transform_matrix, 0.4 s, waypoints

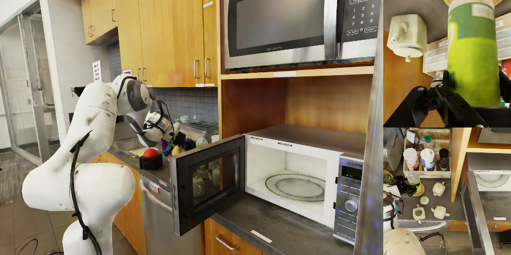R 723 211 133, 50 -67 -54, 81 59 1, 61. Camera -231 -559 504, 74 65 -19, 65 -76 -4
matrix: -0.314 0.805 0.503 0.723 0.442 0.593 -0.673 0.211 -0.840 0.011 -0.543 0.133; gripper: 0.061

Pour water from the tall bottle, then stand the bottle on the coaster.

matrix: -0.332 0.797 0.505 0.728 0.432 0.605 -0.669 0.215 -0.838 -0.003 -0.545 0.129; gripper: 0.022
